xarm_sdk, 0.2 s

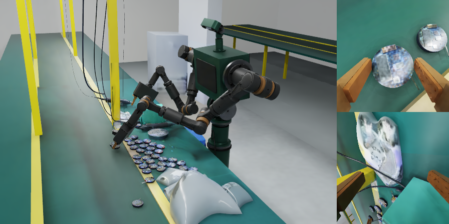R 353 -428 82, 55 0 -83, -83 2 -55, 72. L 590 -3 33, 43 -35 -83, -62 -78 1, 45. Camera 921 1670 832, -33 -88 -34, -94 35 0
right.set_servo_cartesian([352.6, -428.0, 81.6, -146.3, 0.4, -90.9])
right.set_gripper_position(849)
left.set_servo_cartesian([590.2, -2.8, 33.3, 179.5, -33.6, -38.2])
left.set_gripper_position(528)

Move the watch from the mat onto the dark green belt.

right.set_servo_cartesian([351.7, -430.0, 81.7, -146.3, 0.4, -90.9])
right.set_gripper_position(837)
left.set_servo_cartesian([590.5, -2.6, 30.6, 179.5, -33.3, -38.1])
left.set_gripper_position(483)
